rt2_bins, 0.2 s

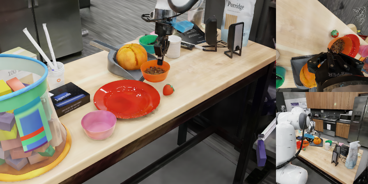R 539 280 102, -10 23 -97, -27 93 25, 3. Camera -157 1220 721, 55 -63 -55, -75 -66 0

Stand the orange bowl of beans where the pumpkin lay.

0 118 89 129 128 128 123 255
